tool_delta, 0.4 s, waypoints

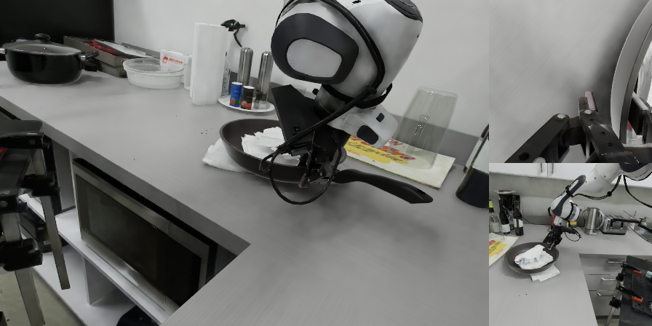R 159 267 537, -7 92 39, -18 -40 90, 33. Camera 312, 6 43 90, 99 -14 0

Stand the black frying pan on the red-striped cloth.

R510519396524501500504
